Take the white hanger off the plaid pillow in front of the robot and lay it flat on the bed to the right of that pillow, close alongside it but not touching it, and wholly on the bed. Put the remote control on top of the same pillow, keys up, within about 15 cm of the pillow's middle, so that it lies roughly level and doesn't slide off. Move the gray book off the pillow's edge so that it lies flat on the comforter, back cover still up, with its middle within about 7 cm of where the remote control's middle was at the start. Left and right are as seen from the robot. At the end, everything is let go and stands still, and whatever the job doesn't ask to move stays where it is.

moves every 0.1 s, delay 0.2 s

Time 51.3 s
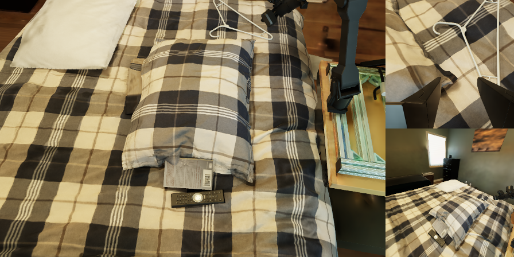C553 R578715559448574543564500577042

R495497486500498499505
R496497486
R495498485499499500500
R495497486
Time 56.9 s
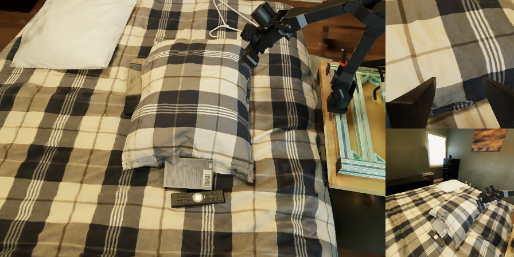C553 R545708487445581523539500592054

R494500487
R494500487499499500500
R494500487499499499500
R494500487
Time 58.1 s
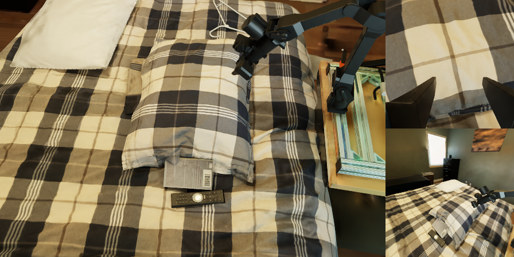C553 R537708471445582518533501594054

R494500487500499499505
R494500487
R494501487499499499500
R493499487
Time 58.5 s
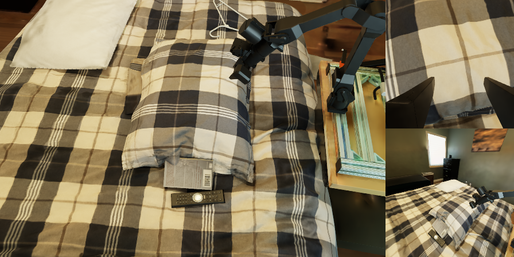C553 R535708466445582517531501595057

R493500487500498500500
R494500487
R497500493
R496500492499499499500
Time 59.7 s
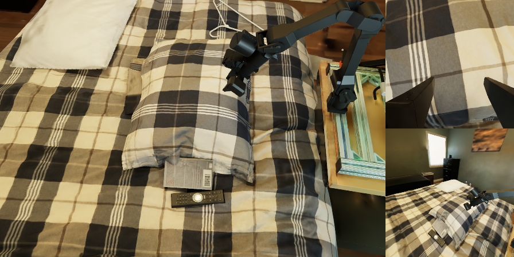C553 R528708451446583512525502597057

R494501486499498500506
R494501487499498499505
R494501487
R493501487500499500500
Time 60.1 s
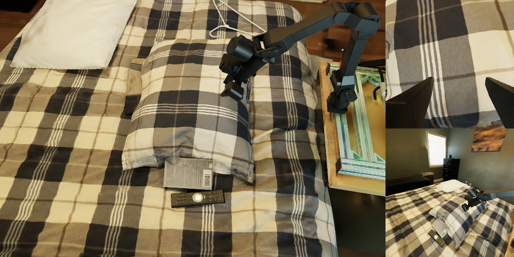C553 R525708446446583510522502597061

R494501486500498500500
R494501486
R493501487500499499500
R496500492
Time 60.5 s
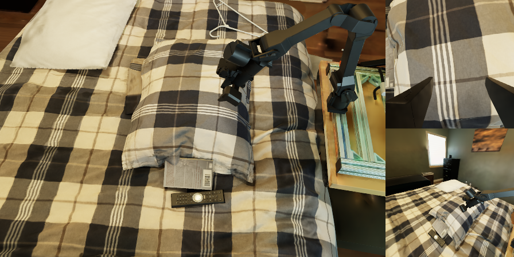C553 R523708440446584509520503598061

R496501492500499499505
R495502489500498500505
R494502486
R494502486499498499500
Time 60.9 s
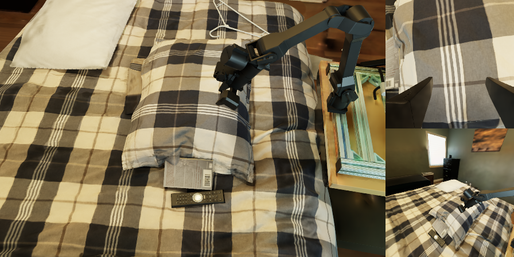C553 R521708436447584508518503598062

R494502486
R495502488499498499500
R494502487
R494501486500498500500
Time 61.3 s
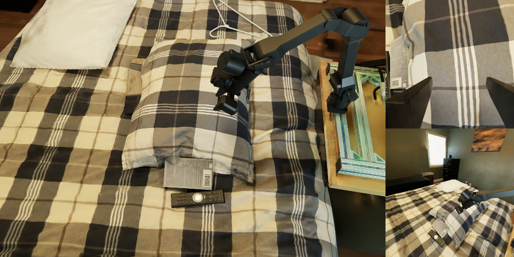C553 R518709431447585506516503599063

R494502486
R494502486500499499500
R494503487499499499500
R494503486
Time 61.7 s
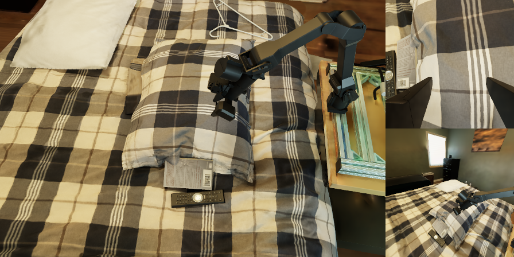C553 R516710425448585504513504599063

R494504487500499500500
R494503487500498500500
R495502487
R495503487500498499500
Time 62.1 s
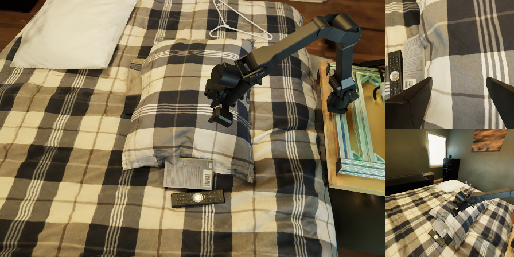C553 R514711420448585502512504599063

R494504486
R494503487
R495504487499499500500
R495504487
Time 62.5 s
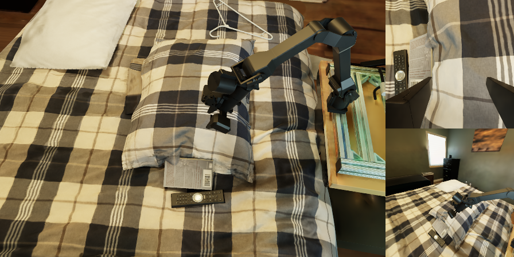C553 R511712415449586501509504599063

R495505487499498499500
R495505486
R494504487
R494504487500499500500
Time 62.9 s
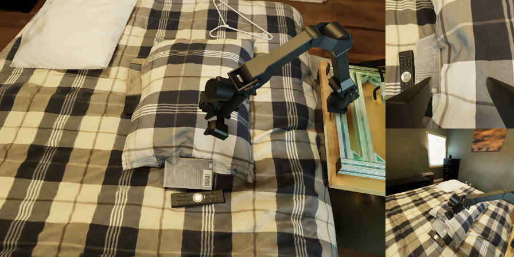C553 R509714409449586500508505600063

R495505487
R496506487500498499500
R496506487
R495506487500498500500
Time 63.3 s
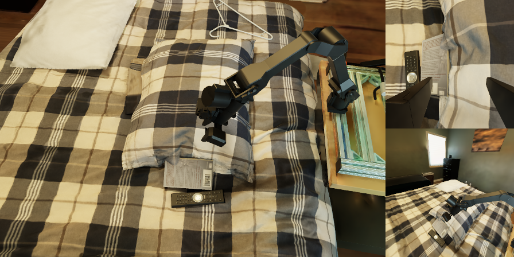C553 R507716404449586498506505600063

R495506487
R496507487499499499500
R495506487499498499500
R495506487
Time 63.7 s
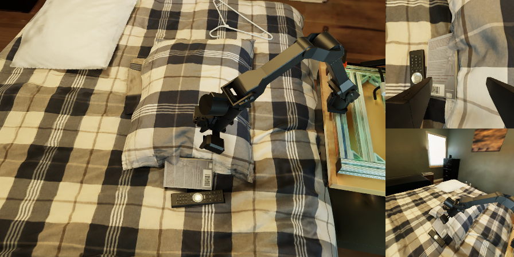C553 R505718399450586497504505600063

R496507487
R496508487500499500500
R496507488500498499500
R495507488
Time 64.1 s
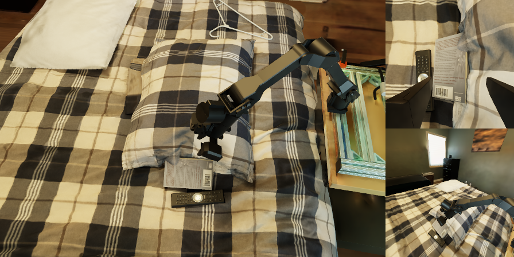C553 R504721393451587495502506600063

R496506487499498500500
R496507488
R496507488500498500500
R496507487
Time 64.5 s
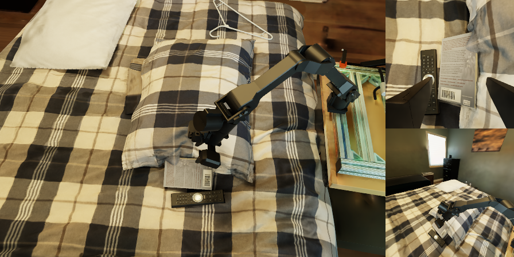C553 R502723389451587494499507600063

R497504492
R497505493499499499500
R496508491
R496508489500498500500
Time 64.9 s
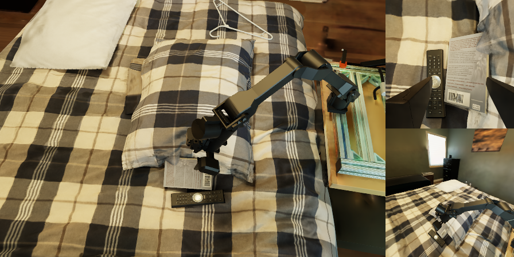C553 R501726384451587493497507600063

R497509488
R496509488500498500500
R495508489
R495508489499498499500
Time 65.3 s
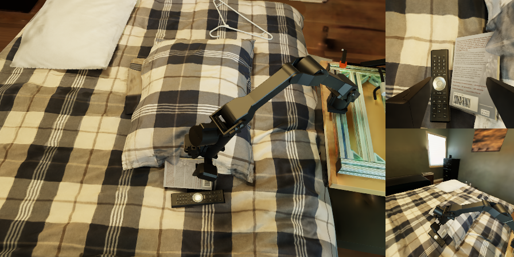C553 R499729380452587491495507600063

R496509489
R496510490
R497512491500499500500
R497514492
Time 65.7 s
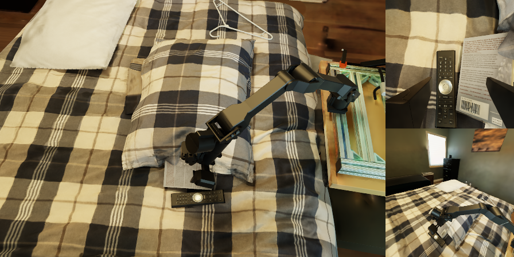C553 R497733376453588489493508599063

R497513492500499500500
R496512493500499499500
R497511494
R497510494499499500500
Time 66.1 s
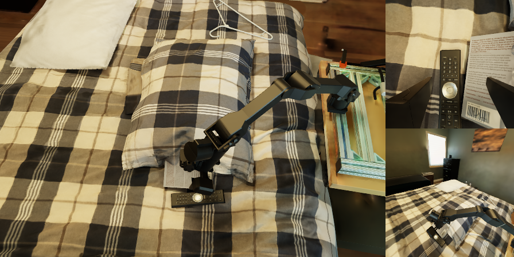C553 R496738373454588489492508599063

R498509495
R498507496
R498508498
R498507499
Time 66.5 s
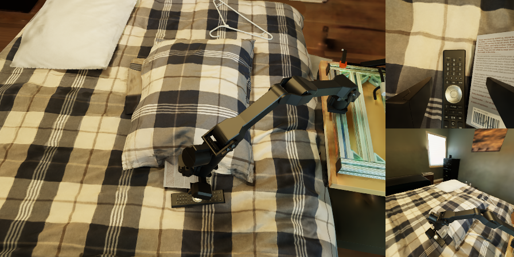C553 R495742371454588488491509599063

R499508499
R499507498
R499507498500499500500
R499506497
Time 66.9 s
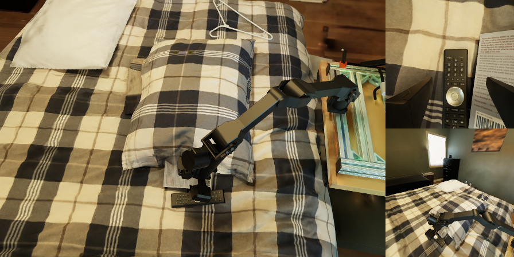C553 R495745370454588488491509599063

R499505498
R499505499
R499504500
R499505499
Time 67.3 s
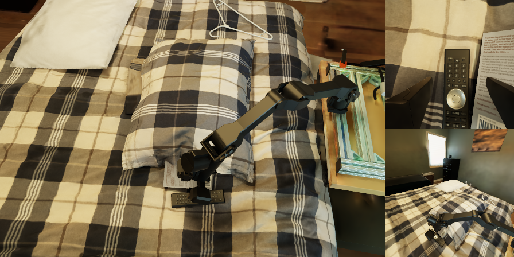C553 R494747369454588487490509599063

R499505498
R499504499
R499505499
R499505499
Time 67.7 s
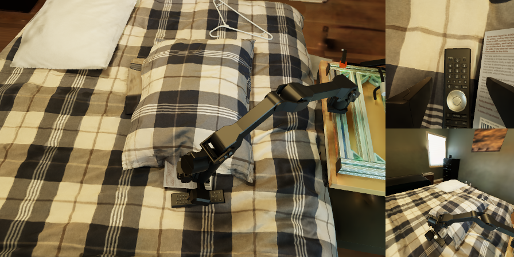C553 R494748369454588487490509599063

R500506499500499499500
R500505499
R499503499
hold
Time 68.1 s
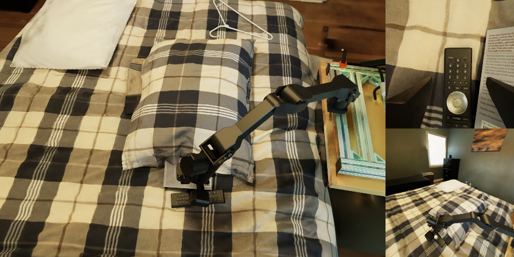C553 R494750369455588487490509599063

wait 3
R500502499
R500503500501500501500
R501504499
R500504499
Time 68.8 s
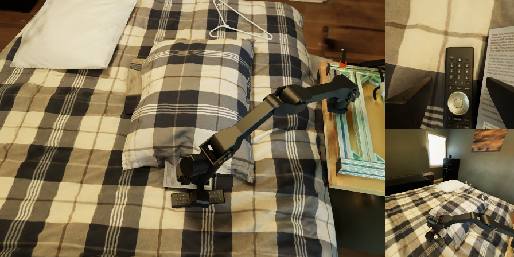C553 R494751368455588487489510599063

R501504499501500500500
R501503499
R501504500501501501500
R501506499
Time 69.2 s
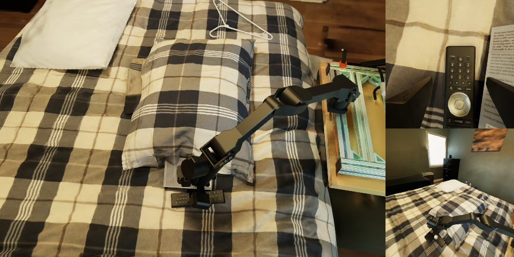C553 R494752368454588487489509599063

R501505498501500501500
R501503499
R501503499
R501504500501501501500
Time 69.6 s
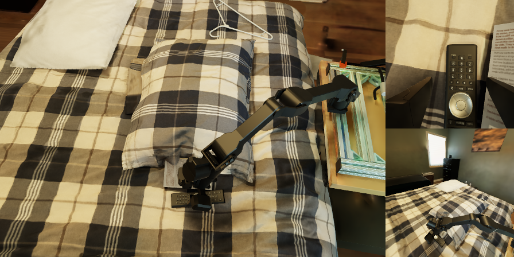C553 R494754367453587489489507599063

R501505499
R502505498502500501500
R501504500
R501504499
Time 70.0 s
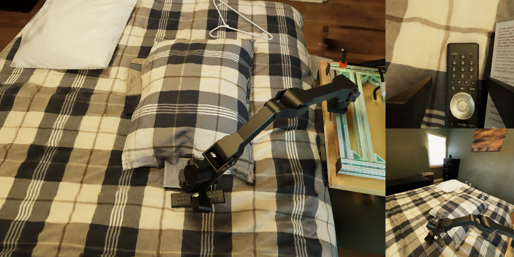C553 R495755367452587490489506599063

R501505500
R501505500
R501505500
R501504500
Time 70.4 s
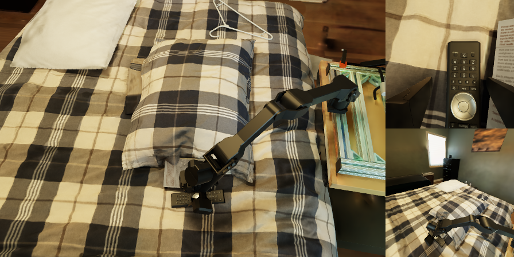C553 R495757366451587491489505599063

R501504500
R500505500
R501505499
R500505500
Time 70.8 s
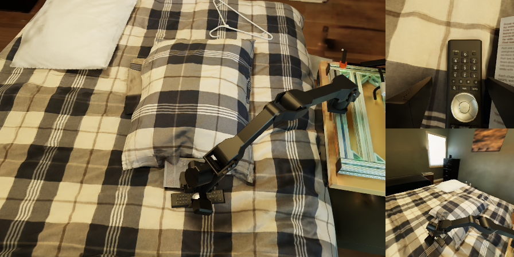C553 R495758366451587491489505599063

R500504500
R500503500
R500504500
R500504499
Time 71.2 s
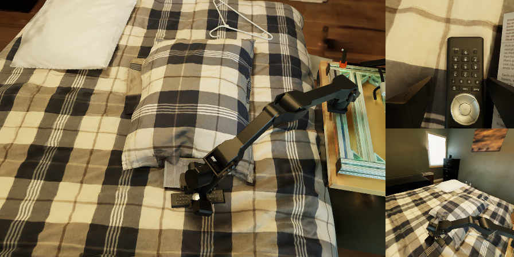C553 R495760366451587491489505599063

R500505499
R500504499
R501504499
R501505499
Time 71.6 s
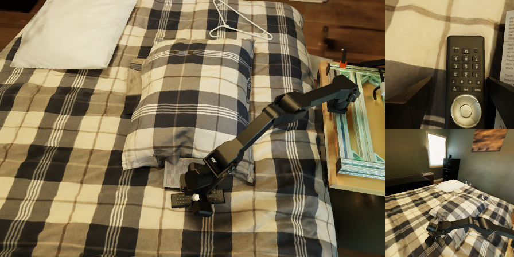C553 R495761366451587491489505599063

R501506500
R500500500
R500500500
hold
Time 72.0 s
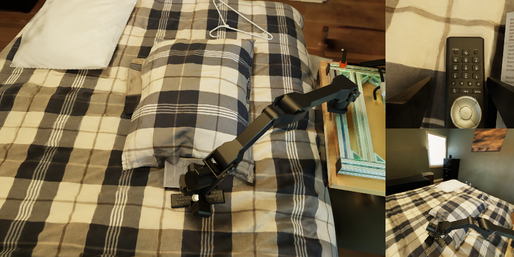C553 R495761366450586491489504599063

hold
R501503500500500500460
R501505500500500500460
R501506500500500500460
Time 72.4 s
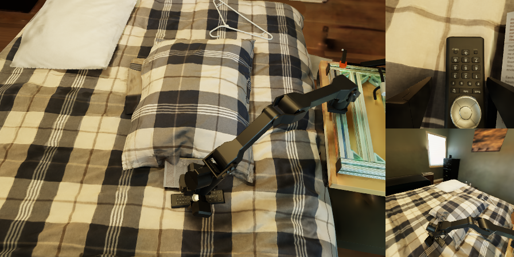C553 R494761366451586491490504599057

R502506500500500499466
R505504493499498499487
R505503497
R504505500
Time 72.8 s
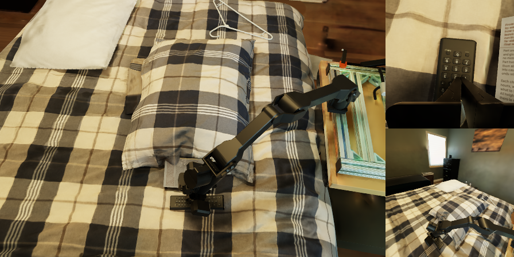C553 R493760367449586491490504599000

R503504500
R504504500
R503505500
R504506500
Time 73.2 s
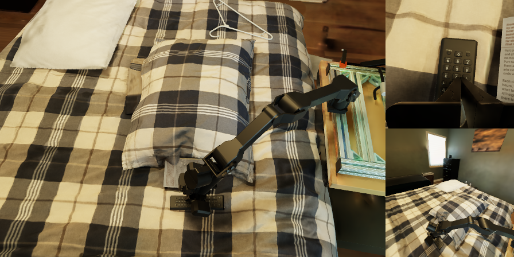C553 R494760366449586491490505599000

R503504500
R505496500500500499514
R507488500500500499507
R509489500501501498525
R506487500500503498515
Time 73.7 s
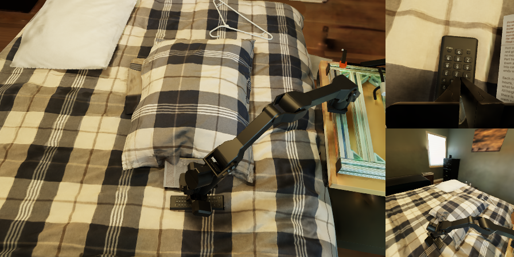C553 R495760366450586491489505599006

R506489499500504498534
R507490500499505498521
R508490500500505498533
R508490500500504498520
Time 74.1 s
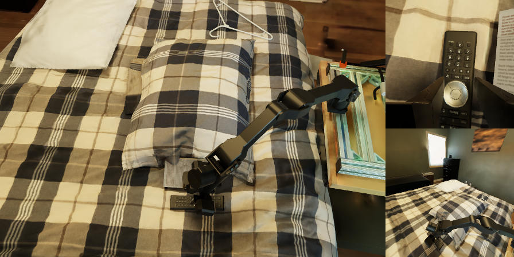C553 R498756365453588492493505600042

R505493500500502498512
R501497500
hold
hold
